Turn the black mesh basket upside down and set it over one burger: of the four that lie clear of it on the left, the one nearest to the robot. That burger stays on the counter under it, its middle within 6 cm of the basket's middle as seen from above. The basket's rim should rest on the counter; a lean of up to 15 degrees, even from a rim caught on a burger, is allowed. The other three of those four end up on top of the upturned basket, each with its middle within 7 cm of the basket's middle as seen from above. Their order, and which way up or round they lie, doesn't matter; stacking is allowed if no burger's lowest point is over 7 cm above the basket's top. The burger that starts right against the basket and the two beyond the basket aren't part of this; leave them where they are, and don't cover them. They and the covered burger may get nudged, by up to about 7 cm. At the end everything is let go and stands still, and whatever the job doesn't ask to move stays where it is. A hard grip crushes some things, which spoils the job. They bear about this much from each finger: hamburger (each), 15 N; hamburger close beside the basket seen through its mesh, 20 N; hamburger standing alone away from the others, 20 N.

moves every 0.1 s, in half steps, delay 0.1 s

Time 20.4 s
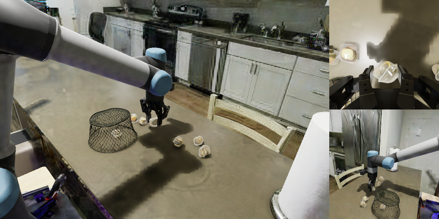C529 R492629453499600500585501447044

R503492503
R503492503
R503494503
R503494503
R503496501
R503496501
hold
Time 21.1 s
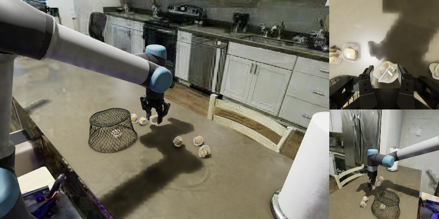C529 R492626453500600500585500447044

hold
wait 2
R493472498
R487446494
R463404486
R444382480
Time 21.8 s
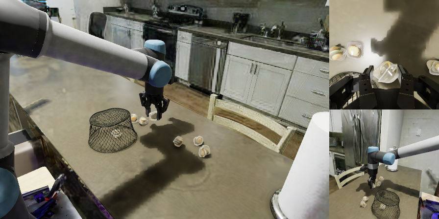C529 R491620453500600500585500447044

R406390468
R383416459
R360464448
R354490444
R350516443
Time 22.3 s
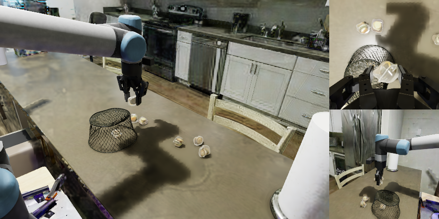C529 R468601444500600501585500447044

R353520446
R383522457
R413520465
R458512483
R480508492
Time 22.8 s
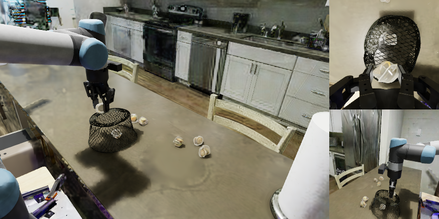C529 R443604435500600501585500447044

R497504499
R497506499
R497506499
R500504500
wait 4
R500516500
R499530498
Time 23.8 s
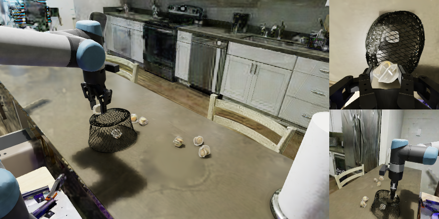C529 R440605434500600500585500447044

R499538498
R500534500
R502520499499500498513
R500508500499500498513
R500500500500500500511
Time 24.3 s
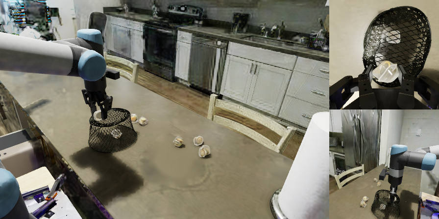C529 R440612434500600500585500447051

hold
hold
hold
hold
R500474500
R500448500
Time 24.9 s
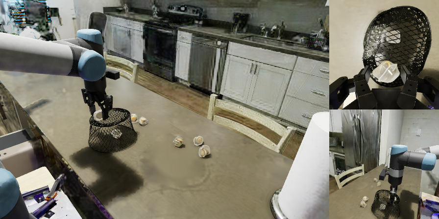C529 R440611434500600500585500447056

R519428517500484500500
R535426532500466500500
R554448551500446500500
R560470555500440500500
R563492558500434500500
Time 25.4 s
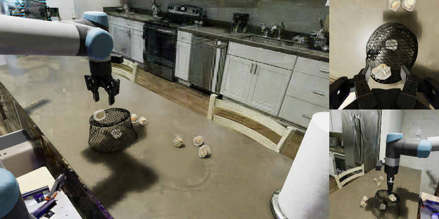C529 R446599440500600500594500467056

R563494558500434500500
R565500557500434500500
R568502559500436500500
R568520559502436499500
R567534561502438499500
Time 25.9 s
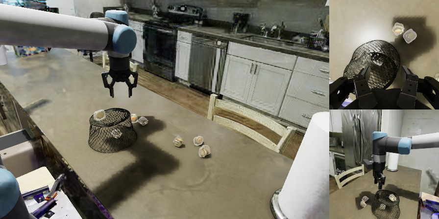C529 R460599453499600500598501518056

R566560559500444500500
R563574558500448500500
R559594551500456500500
R556602548502462499500
R543586538500474500500
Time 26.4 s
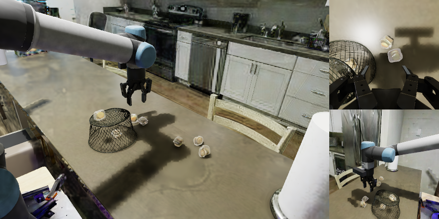C529 R474615465499600500582501557056

R534566528500480500500
R517532513500490500500
R508514506
hold
hold
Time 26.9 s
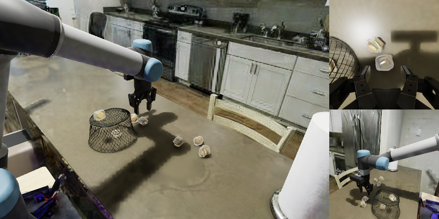C529 R479625470499600500575501566056

hold
R499526498
R499552496500502500500
R499570496
R499568498
R499544498500500500481
R499522498500500500481
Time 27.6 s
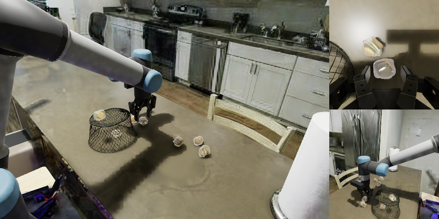C529 R479636469500600500576500565055

R499504498500500500483
hold
R497502497
hold
hold
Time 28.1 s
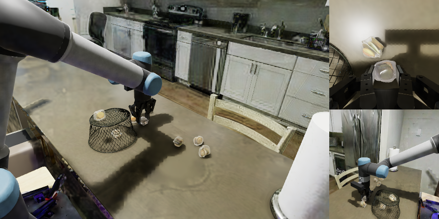C529 R479638469500600500576500565038

hold
hold
R500474500
R500448500
R494402489
R486374478500498500500
